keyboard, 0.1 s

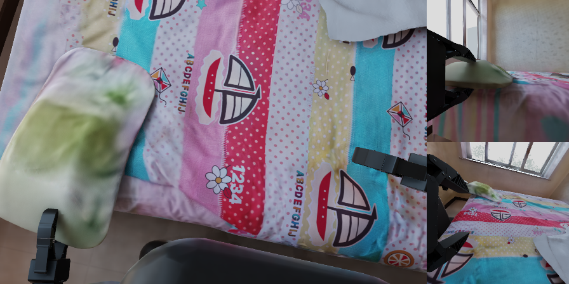R 262 724 132, -71 60 38, 65 76 -1, 94. L -334 872 36, 3 4 100, 0 100 -4, 58. Camera 929, 0 98 21, 100 0 0

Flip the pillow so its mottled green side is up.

L> f2 j1 x40
